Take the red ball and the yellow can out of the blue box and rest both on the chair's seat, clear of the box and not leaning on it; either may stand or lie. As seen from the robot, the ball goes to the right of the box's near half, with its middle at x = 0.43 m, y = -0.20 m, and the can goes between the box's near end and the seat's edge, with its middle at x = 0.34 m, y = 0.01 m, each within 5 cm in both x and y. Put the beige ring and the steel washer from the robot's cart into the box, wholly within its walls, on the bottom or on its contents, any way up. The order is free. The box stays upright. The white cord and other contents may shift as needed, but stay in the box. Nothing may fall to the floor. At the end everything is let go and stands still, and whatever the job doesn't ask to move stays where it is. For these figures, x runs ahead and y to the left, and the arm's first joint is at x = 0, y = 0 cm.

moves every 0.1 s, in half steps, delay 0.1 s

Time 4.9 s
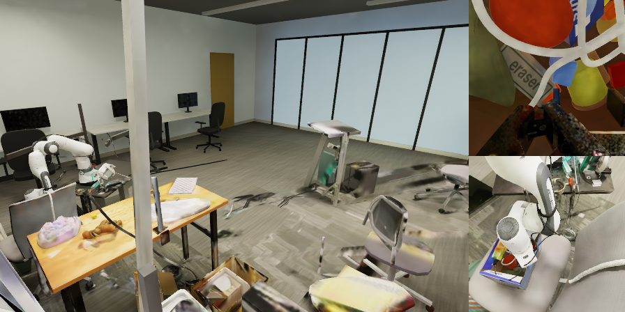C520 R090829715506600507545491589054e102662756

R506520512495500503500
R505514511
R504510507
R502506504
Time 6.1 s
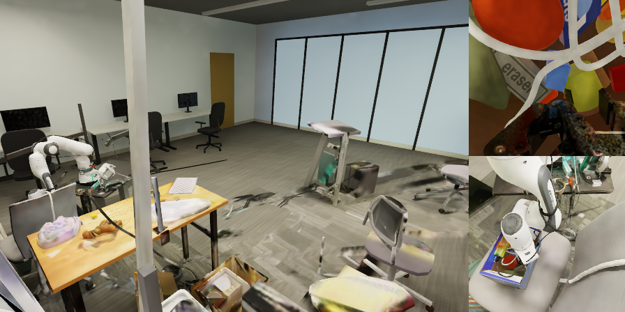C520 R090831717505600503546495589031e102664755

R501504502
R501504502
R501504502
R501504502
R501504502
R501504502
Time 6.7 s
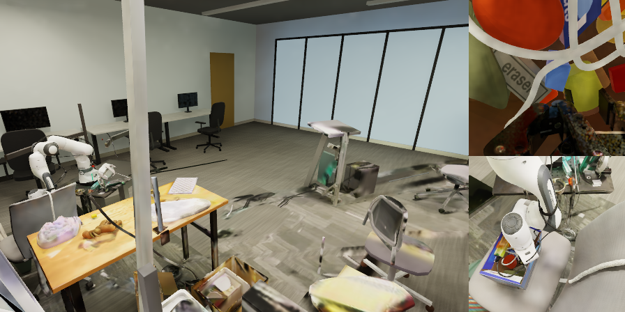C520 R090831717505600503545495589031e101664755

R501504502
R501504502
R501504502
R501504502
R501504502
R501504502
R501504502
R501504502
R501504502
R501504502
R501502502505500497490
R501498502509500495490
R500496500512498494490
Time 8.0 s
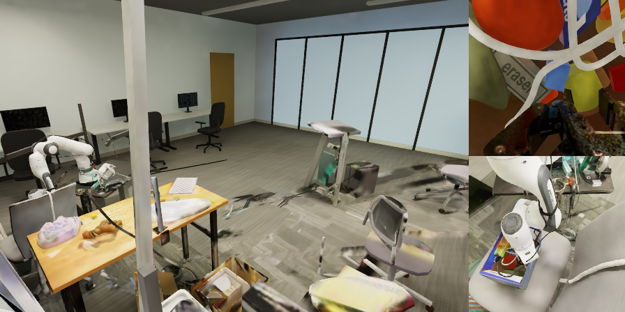C520 R090831717505600503546495589031e101664755

R499492498516498492490
R498488496518496491490
R498484496518496491490
R497476495517494489490
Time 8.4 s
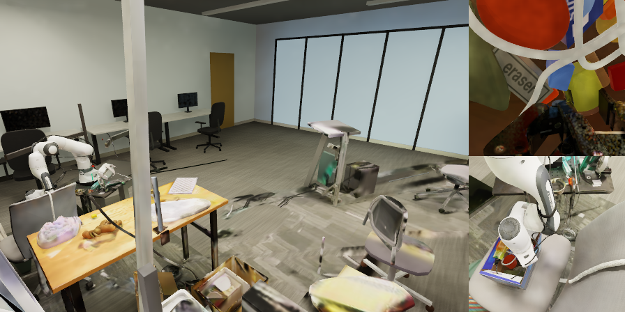C520 R090831716508599508545489588031e101663756

R495468491515494490490
R491458487511494490490
R489448479509494491490
R487436475506496490490
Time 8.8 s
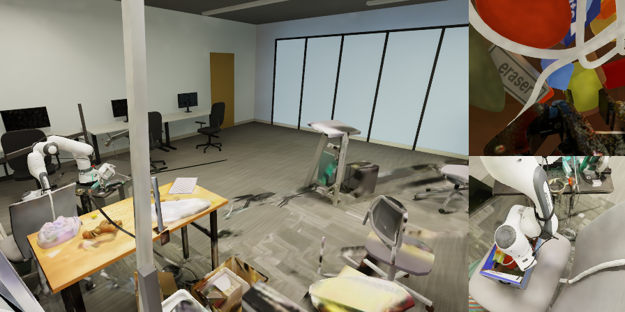C520 R091830717512598515544481588031e100663756

R487424475504498491490
R488414477504498491490
R491408482503498492490
R493396486504498494490
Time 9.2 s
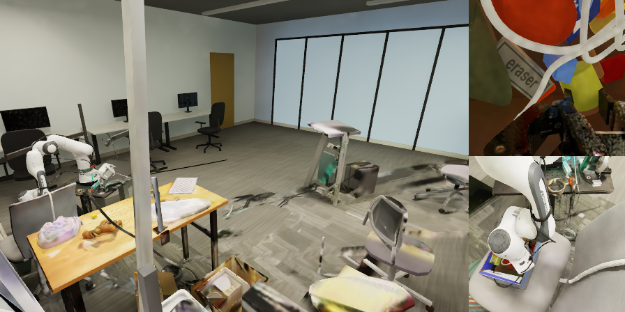C520 R090826715515597518544477587031e099661757

R494388488502500495490
R495358489499500498490
R494330492
R493296495492500502490
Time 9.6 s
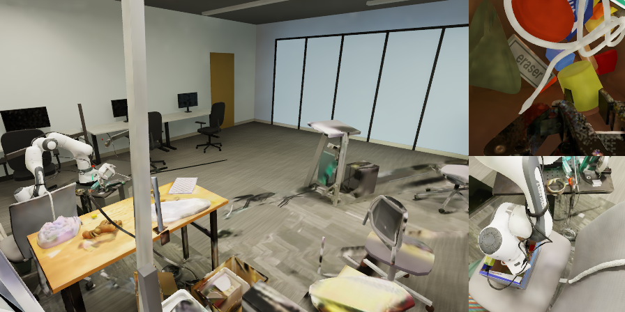C520 R087816712516597518544476587031e100653761

R492272497489500505490
R496266505488500506490
R501270515488498508490
R506306521492498506490
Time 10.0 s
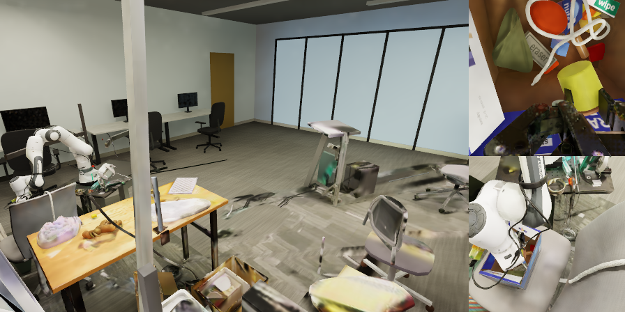C520 R084791709513598513545482587031e103636770

R510342524494498505490
R512392523
R513432520
R513456516
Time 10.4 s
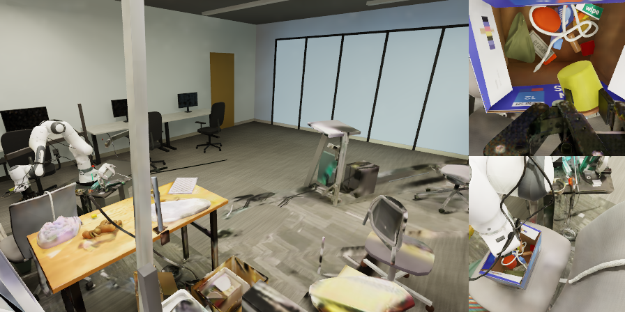C520 R084772710510599509545487588031e109624781

R510468511
R508468507
R508466503
R506466504
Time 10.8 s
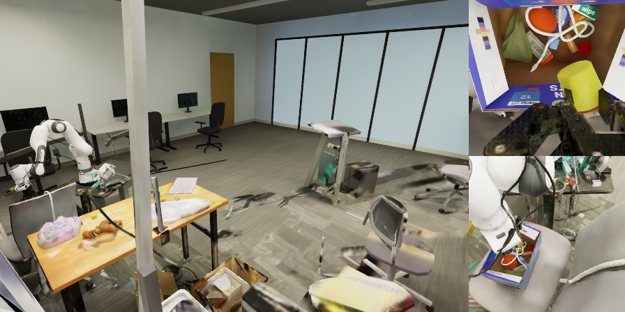C520 R084771711510599510545487588031e109622783

R506472504
R505482504
R504494503
hold
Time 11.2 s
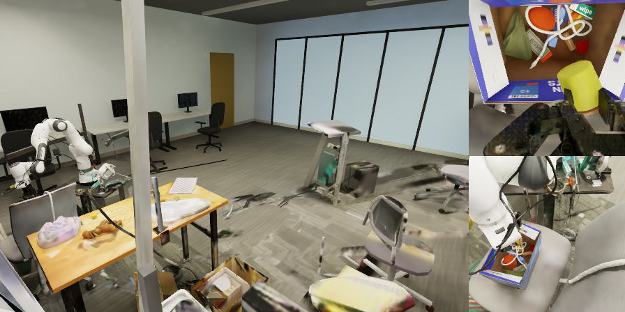C520 R085767711510599509545487588031e111620785

R502508499
R500508496
R499506494
R499506494
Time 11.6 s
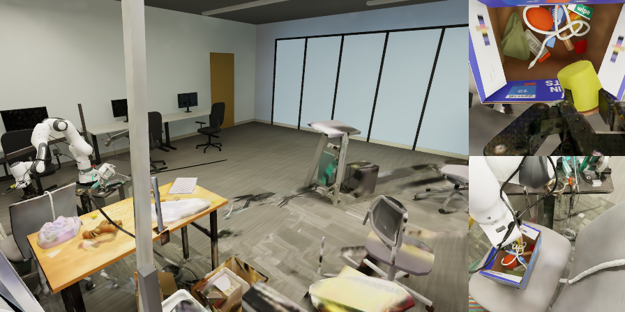C520 R086767712510599510545487588031e111620786

R499506494
R499506494
R499506494
R498504492
R498502492
R498502492
R497500495
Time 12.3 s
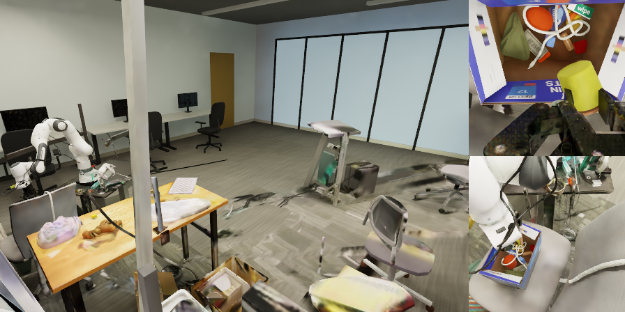C520 R085767712511599510545487588030e111620785

hold
hold
hold
hold
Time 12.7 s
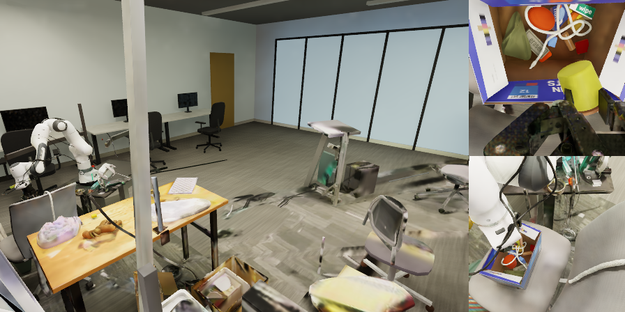C520 R085767711510599509545487588030e111620785

hold
R501474502
R501448502
R522422520
R546402542
R590410580
R628426614
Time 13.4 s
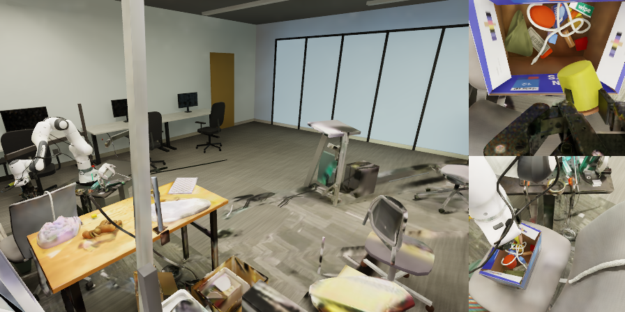C520 R087760711510599509545488589030e114617790

R653466640
R659498652
R644542644
R628578632496502505490
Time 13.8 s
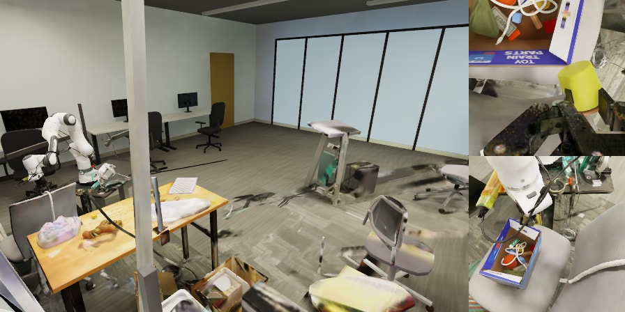C520 R109756726512599511544485589030e122610801

R599618609495508507490
R575644590496516509490
R546670559497530511490
R526690538498544510490
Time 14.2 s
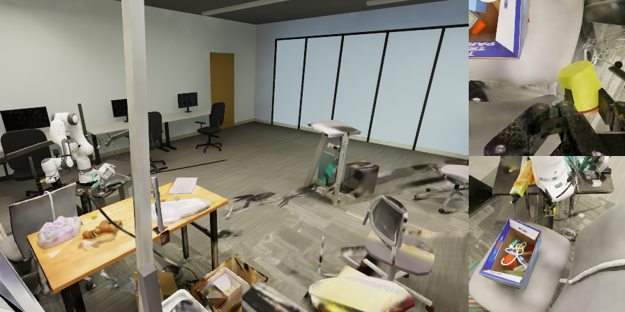C520 R124772741509599508548489587030e126612798

R512704519498554510490
R500714509497558513490
R493698499498552510490
R493682495498544510490
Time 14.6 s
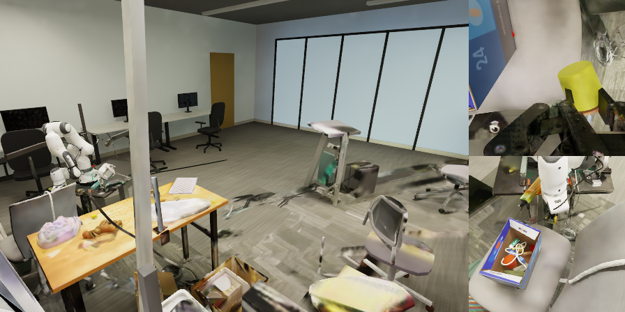C520 R127797745505600504569494572030e122628773

R494652492497530508490
R493628490496518506490
R495604489497510504490
R495588491
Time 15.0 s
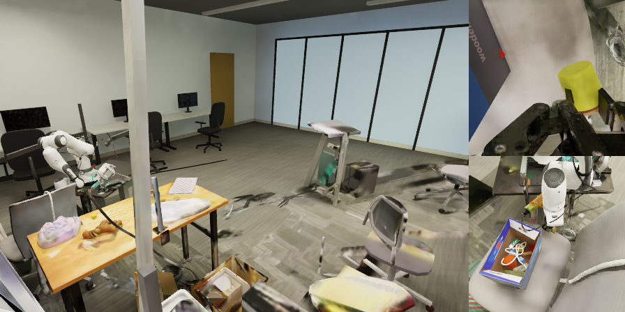C520 R126819745503600503580496561030e120650756

R495568491
R496552493
R497530495
R498514496
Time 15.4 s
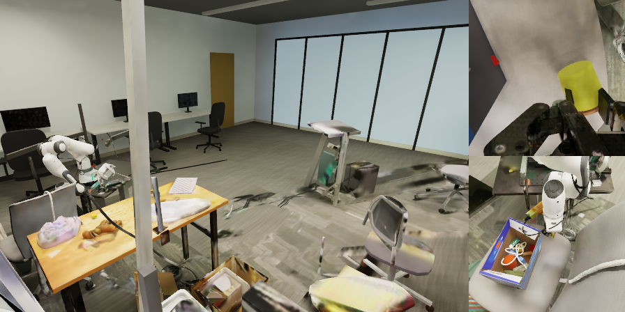C520 R126830745502600503581496559030e119661751

R499504498498498501524
R499498498498498501524
R498498501498498501524
R498498501498498501515
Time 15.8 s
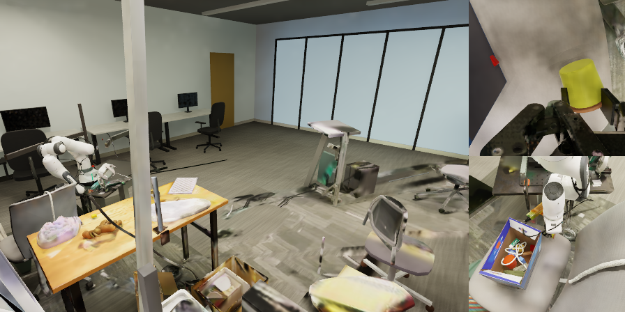C520 R126831744502600503581497559043e119663751

R500498504500498500506
R501498506
R501498506
R500498504
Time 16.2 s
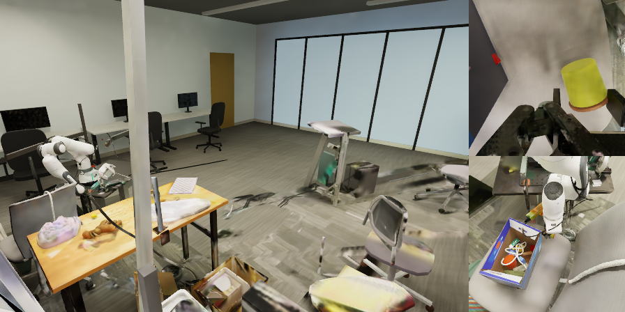C520 R125831744502600502580497559053e119663751

hold
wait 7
R502486499
R502474499
R502454499
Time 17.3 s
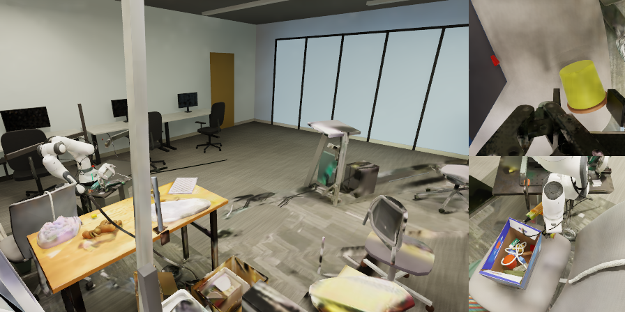C520 R125831744502600502580497560053e119662751

R503438501
R504420503
R507408505
R509394509
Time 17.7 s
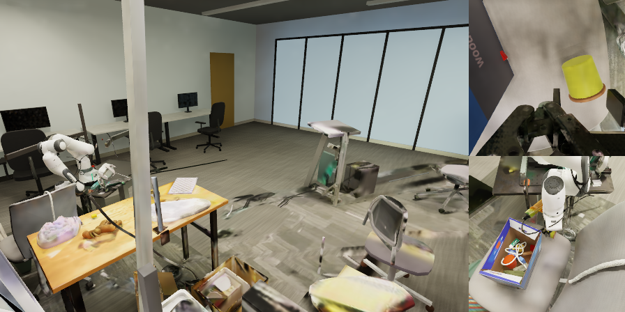C520 R125824743501600500580499560053e120656753

R510384511
R504356507
R496330502
R469316484
